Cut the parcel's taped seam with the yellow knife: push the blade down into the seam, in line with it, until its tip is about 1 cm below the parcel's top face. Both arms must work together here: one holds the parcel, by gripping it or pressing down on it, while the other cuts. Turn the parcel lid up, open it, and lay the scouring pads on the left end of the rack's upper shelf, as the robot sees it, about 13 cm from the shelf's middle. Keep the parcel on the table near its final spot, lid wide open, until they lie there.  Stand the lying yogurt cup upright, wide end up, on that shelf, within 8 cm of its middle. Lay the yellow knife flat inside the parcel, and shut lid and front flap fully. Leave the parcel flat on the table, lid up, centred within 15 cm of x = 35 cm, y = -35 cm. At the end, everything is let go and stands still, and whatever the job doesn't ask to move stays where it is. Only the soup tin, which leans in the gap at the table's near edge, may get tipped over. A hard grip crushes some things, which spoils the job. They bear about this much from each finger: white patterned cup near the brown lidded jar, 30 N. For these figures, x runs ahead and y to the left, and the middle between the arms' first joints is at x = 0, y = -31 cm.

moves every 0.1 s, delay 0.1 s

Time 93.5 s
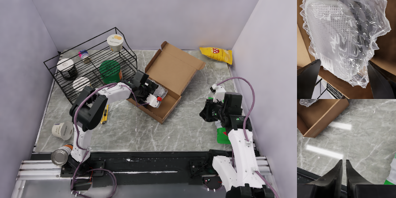C559 R565699355466567566594522526006 L502730402546580537452558435085

R513451521521500488500 L505512508501500500486
R508456520520501494500 L504513507501500500486
R505461519518502497500 L504511506500500500463
R504461519518502499500 L503509505500500501472
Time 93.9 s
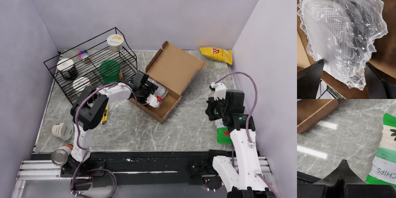C559 R569695356473568568595507530000 L502730403547580538452559435070

R503461520518502500500 L501503502499500501460
R503460520519502501500 L499499499498499502460
R502463519518502501500 L495489494496499503460
R501469517515501501500 L492478490495499503460
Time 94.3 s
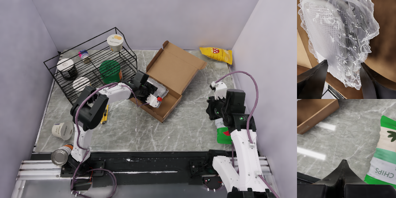C559 R569692357474566570595505531000 L502730403547580538451559436057

R501479515511501501500 L490461487495499504490
R501487513507501501500 L489447486495499503460
R500493509505501501500 L497440496500499500460
R499497506 L504436506505499496460
